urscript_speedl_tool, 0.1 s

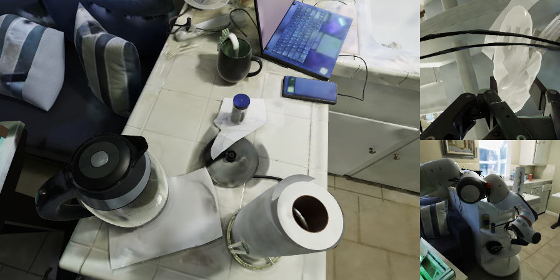R -161 775 -50, 55 35 76, -73 -26 64, 42. Camera 876, 1 89 45, 100 -1 0

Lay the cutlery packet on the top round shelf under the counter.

speedl(in_tool([0.035, -0.001, 0.129, 0.01, -0.07, -0.25]), a=5)
rq_move(249)
